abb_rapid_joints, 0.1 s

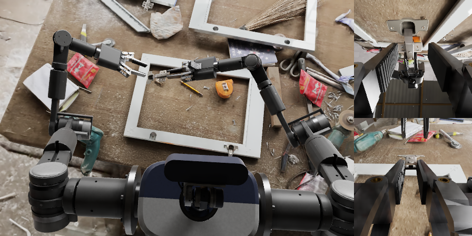R joints -49 87 57 -61 86 69 -69, 531 109 143, -2 92 -39, 100 0 -7, 16. L joints -124 -78 97 -82 -77 101 -117, 540 225 150, -5 -86 -50, 100 -2 -7, 39. Camera -41 46 1296, 31 2 -95, 6 -100 0
T_ROB_R: MoveAbsJ [-49.0,86.6,57.1,-61.3,86.2,69.2,-69.3], vmax, fine, tool0;
T_ROB_R: g_MoveTo 16.2;
T_ROB_L: MoveAbsJ [-124.5,-77.6,97.1,-81.6,-77.4,100.6,-117.1], vmax, fine, tool0;
T_ROB_L: g_MoveTo 39.2;

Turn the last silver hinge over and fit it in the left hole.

T_ROB_R: g_MoveTo 0.0;
T_ROB_L: g_MoveTo 41.2;
